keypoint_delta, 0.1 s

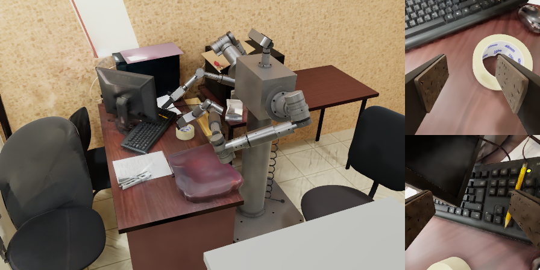R -230 1131 1964, -73 64 -26, 6 43 90, 78. L -117 1150 1778, -46 75 47, 71 0 70, 50. Camera 1264, 0 56 83, 100 0 0

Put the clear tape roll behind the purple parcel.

R500500500500500500500500500 L496505507507502501500503495
